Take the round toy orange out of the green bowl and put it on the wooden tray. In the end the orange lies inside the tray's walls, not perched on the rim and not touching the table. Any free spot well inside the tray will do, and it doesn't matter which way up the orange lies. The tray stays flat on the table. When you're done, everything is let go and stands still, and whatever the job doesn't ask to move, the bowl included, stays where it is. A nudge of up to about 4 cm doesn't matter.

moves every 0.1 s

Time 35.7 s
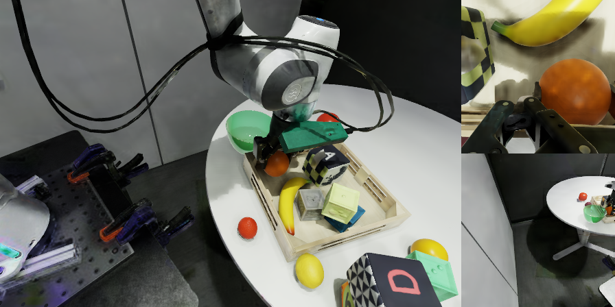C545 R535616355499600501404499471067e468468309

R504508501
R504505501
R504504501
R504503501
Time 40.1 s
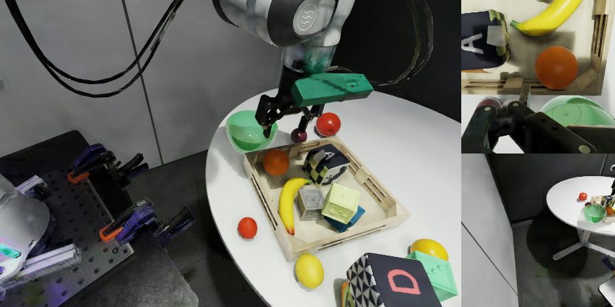C545 R535590355499600501404499472089e455455306

R503500501
R503500501
R502500501
hold
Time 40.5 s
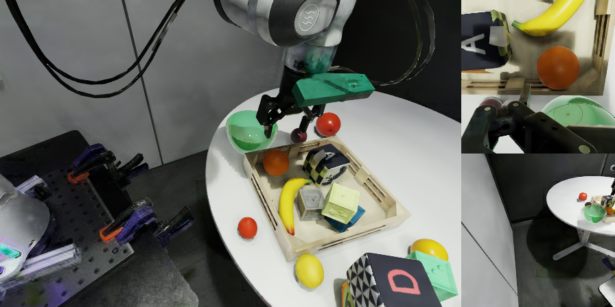C545 R536590355499600501404499472089e455455306

hold
hold
hold
hold
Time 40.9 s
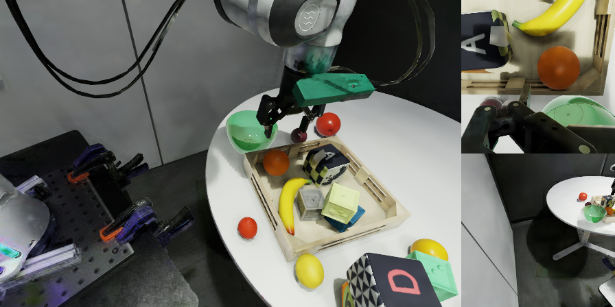C545 R536590355499600501404499472089e455455306

done
